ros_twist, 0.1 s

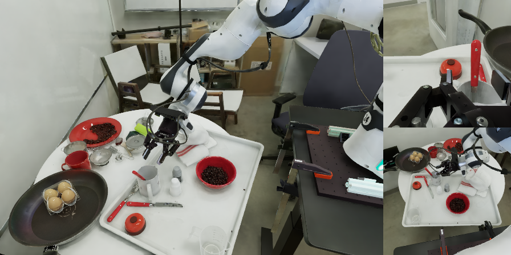R 648 50 164, 17 91 -38, 98 -19 -1, 53. Camera 361 566 731, 21 -78 -59, -96 -26 0

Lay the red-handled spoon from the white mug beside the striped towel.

twist: {linear: {x: 0.012, y: 0.024, z: 0.001}, angular: {x: 0.13, y: -0.03, z: 0.00}}
gripper: {position: 0.054}
